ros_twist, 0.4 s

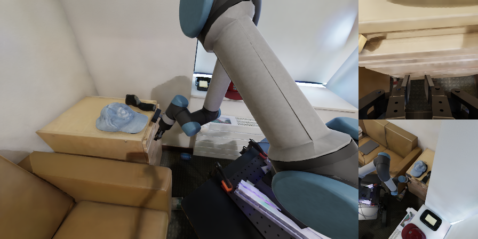R 555 219 -61, 26 37 -89, 76 -65 -4, 21. Camera 73 411 500, 62 -45 -64, -55 -83 5

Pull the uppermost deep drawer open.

twist: {linear: {x: -0.030, y: 0.021, z: -0.039}, angular: {x: 0.16, y: 0.05, z: -0.17}}
gripper: {position: 0.053}
